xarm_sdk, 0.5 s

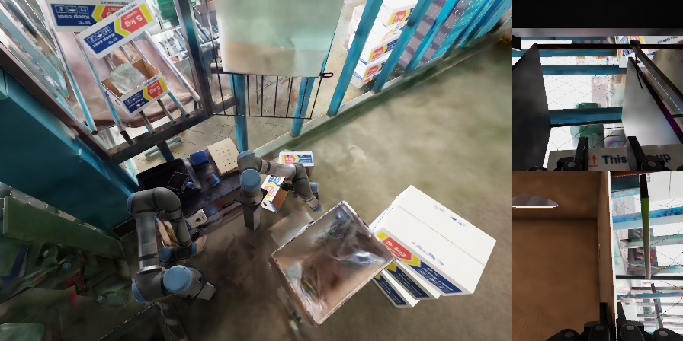R -40 -636 231, 88 39 -25, 27 1 96, 7. L 212 9 414, -7 -99 -8, 0 8 -100, 36. Camera -371 214 2070, 27 -41 -87, -84 -54 0
right.set_servo_cartesian([-39.7, -635.9, 231.4, 104.5, -5.3, 112.7])
right.set_gripper_position(63)
left.set_servo_cartesian([212.1, 9.3, 413.7, -94.9, -0.1, 176.2])
left.set_gripper_position(351)

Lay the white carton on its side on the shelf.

right.set_servo_cartesian([-15.5, -640.4, 235.3, 96.5, -2.3, 107.5])
right.set_gripper_position(62)
left.set_gripper_position(352)
